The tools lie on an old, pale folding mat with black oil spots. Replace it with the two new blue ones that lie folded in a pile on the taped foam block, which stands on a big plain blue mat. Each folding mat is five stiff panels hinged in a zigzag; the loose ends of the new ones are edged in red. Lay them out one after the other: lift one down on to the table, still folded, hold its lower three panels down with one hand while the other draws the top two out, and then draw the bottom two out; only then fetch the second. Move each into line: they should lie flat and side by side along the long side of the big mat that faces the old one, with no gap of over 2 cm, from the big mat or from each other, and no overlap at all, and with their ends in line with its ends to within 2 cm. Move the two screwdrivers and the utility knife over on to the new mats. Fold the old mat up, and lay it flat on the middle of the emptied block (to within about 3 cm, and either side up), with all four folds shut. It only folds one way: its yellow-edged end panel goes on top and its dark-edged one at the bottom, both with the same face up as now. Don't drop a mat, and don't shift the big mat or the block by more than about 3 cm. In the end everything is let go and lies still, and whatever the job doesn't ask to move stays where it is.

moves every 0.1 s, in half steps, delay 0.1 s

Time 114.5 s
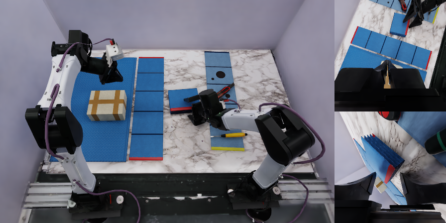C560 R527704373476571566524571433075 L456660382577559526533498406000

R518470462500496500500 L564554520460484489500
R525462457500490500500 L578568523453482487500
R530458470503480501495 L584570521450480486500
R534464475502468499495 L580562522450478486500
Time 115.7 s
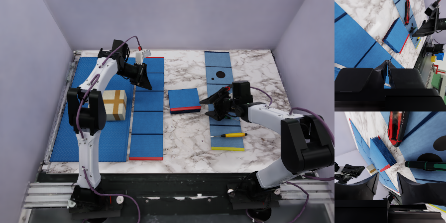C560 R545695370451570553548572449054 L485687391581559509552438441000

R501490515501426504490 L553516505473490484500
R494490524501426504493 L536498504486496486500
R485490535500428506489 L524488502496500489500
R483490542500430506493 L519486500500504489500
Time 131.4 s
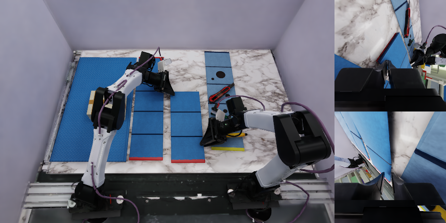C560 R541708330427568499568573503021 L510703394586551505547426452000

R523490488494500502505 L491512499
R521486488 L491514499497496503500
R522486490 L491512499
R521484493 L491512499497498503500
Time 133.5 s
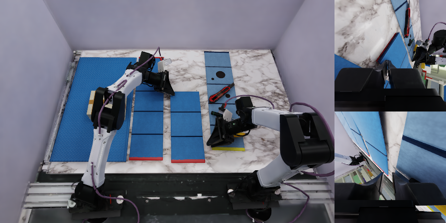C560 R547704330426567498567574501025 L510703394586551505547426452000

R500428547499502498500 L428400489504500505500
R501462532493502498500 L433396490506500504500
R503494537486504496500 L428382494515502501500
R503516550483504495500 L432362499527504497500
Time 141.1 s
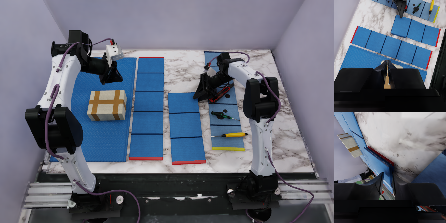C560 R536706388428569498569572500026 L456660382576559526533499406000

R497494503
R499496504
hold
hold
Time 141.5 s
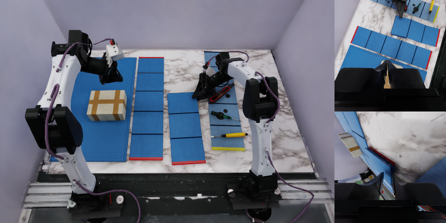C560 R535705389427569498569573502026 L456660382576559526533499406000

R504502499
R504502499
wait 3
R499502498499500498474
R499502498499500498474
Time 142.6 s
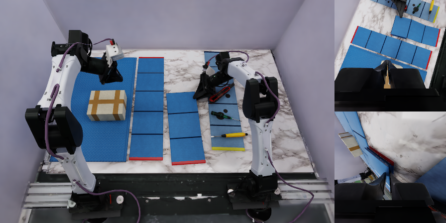C560 R535705389427569498569573502009 L456660382576559526533499406000

hold
hold
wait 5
R500470506517500500492
R501442510532500501492
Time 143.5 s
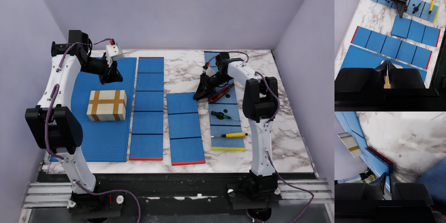C560 R535706388427569498569573502009 L456660382576559526533499406000

R500422536547500500492
R500406570559498500492
R496402608569498503492
R495408623571496502492
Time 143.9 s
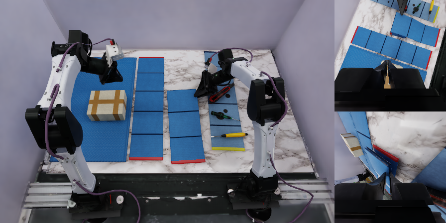C560 R536699390428569508570571511009 L456660382576559526533499406000

R496406633575496503492
R496406637575496503492
R496414637575496503492
R498422637573496502492
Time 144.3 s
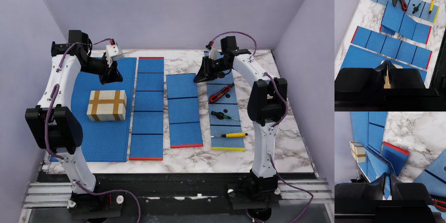C560 R535687405427563527569566531009 L456660382576559526533499406000

R500452606556496501492
R503478573538496499492
R505492543523498500492
R506492534519498500492
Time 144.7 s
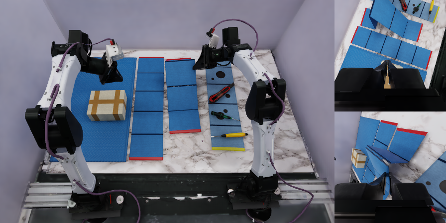C560 R534681416427557538568559544009 L456660382576559526533499406000

R505490532517498500492
R505490532517498500492
R504490530515498501492
R504490524513500502492
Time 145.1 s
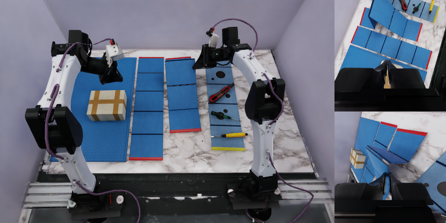C560 R534681418427556539568557546009 L456660382576559526533499406000

R505490513507500502492
R502492506
R499496498
R497498497
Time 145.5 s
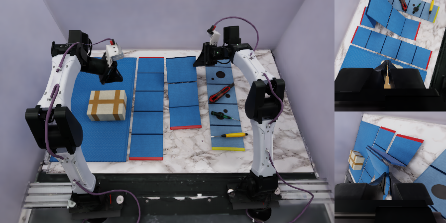C560 R535680421427554542568554549009 L456660382576559526533499406000

R496500495
R496500495
R496500495
R496500495
R496500495
R496500495
R496500495
R496500495
R498486484494498500492
R498472471489498500492
R498464452485500501492
R499462437483500500492
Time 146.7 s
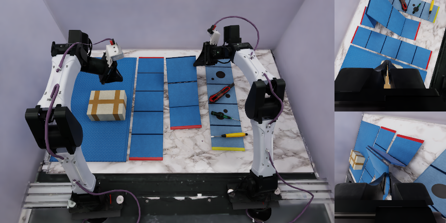C560 R535679420427554541568555548009 L456660382576559526533499406000

R500470415483500500492
R500470398483500500492
R501486396483500500492
R501500406484500502492
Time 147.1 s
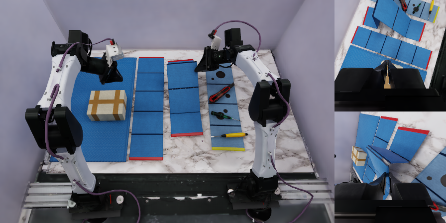C560 R536680410427558536568559542008 L456660382576559526533499406000

R498524416481500500492
R497544420475500501492
R497538437478500499493
R499552437473500495493
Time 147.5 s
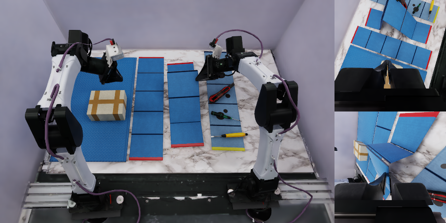C560 R536683399426560530567565537008 L456660382576559526533499406000

R500560434468500492493
R501556438468500492493
R501572444457500494493
R502582451451500494493
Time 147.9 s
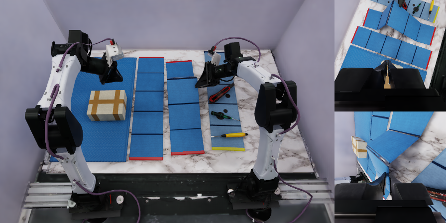C560 R536688394425562524566568532008 L456660382576559526533499406000

R502584457453500493493
R503580467453500493493
R502562476457502494493
R501544485464500494493
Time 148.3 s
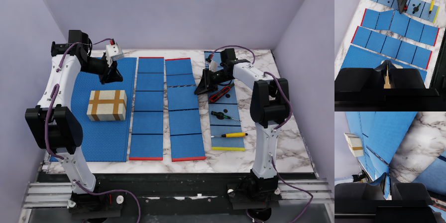C560 R536699392426566514567571521008 L456660382576559526533499406000

R501538485466500495493
R500530477471500496493
R501528474473500495493
R501524474473500497493
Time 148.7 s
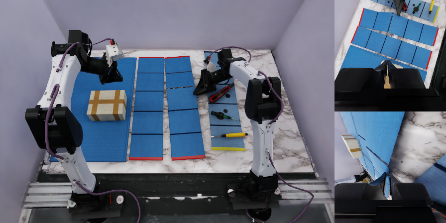C560 R536703394426567508568572515008 L456660382576559526533499406000

R500526477471500496493
R500530477471500496493
R500530477471500496493
R501524474473500497493
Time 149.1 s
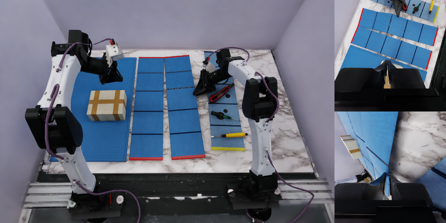C560 R536706395427568504568573511008 L456660382576559526533499406000

R501518474478500497493
R503514471480500497493
R503512471482500498493
R503512471482500498493
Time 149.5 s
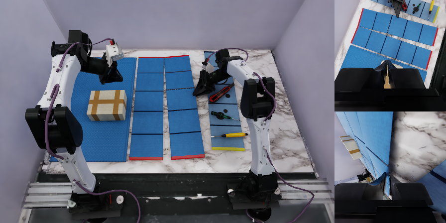C560 R535707395427568502568573508008 L456660382576559526533499406000

R503512471484500497493
R503512473484500497493
R502510476486500496493
R502510480489500498493
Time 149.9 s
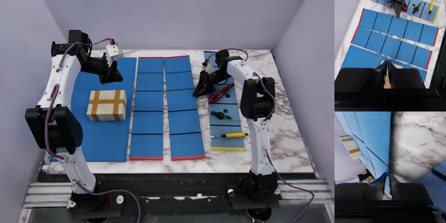C560 R536707394427568500568573506008 L456660382576559526533499406000

R502508487493500498493
R500504494
R501504496
R499504498
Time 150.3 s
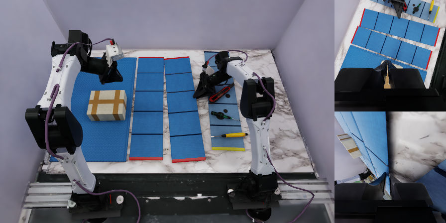C560 R536708392427569498569573503008 L456660382576559526533499406000

hold
hold
hold
R503500501500502500493
R503498501502504499493
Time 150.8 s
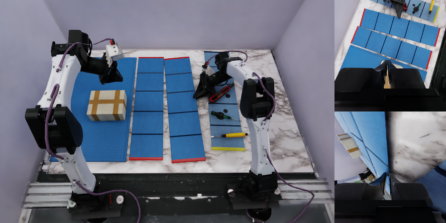C560 R536708392427568497568573502008 L456660382576559526533499406000

R503496503501508497493
R503492503503508497493
R505486509506510494493
R507482514509510490493
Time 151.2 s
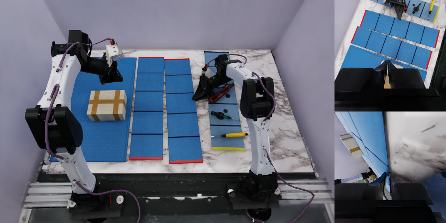C560 R535710390424565496565576498008 L456660382576559526533499406000

R506482517509510490493
R505482520511512490493
R504486522511512490493
R502488525513512489493
